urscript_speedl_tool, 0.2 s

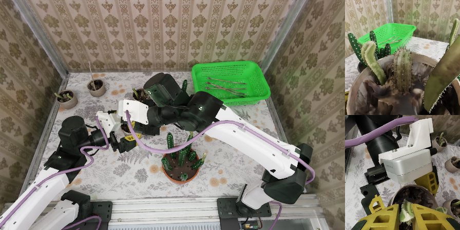R -113 504 291, -77 62 15, -3 -28 96, 10. L -129 587 325, 85 17 50, 50 1 -86, 83. Camera 840, 1 84 54, 100 -2 0

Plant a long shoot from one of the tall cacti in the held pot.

speedl(in_tool([-0.022, -0.006, 0.031, 0.05, -0.07, 0.04]), a=5) # right
rq_move(237) # right
speedl(in_tool([0.000, 0.000, 0.000, 0.00, 0.00, 0.00]), a=5) # left
rq_move(57) # left
